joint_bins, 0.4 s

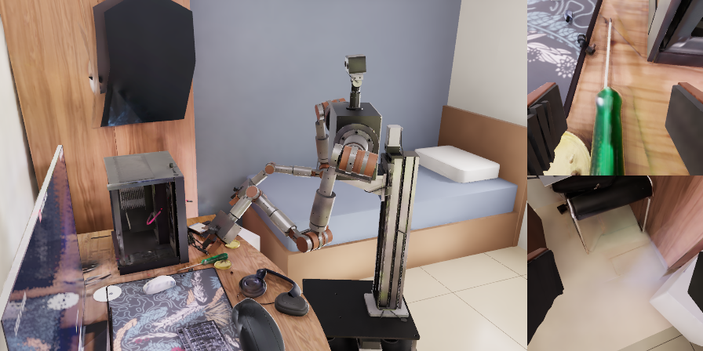R joints -102 78 112 -100 25 46 -10, 660 -452 -55, 74 2 -67, 1 -100 -2, 72. L joints -101 -96 124 -99 41 96 -68, 670 327 70, 61 36 -71, 51 -86 1, 54. Torso joints 569. Base. Camera 372 1986 988, 4 -94 -34, -100 -5 0

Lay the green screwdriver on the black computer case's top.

128 128 128 128 128 128 128 255 133 135 124 145 125 105 117 163 128 128 128 128
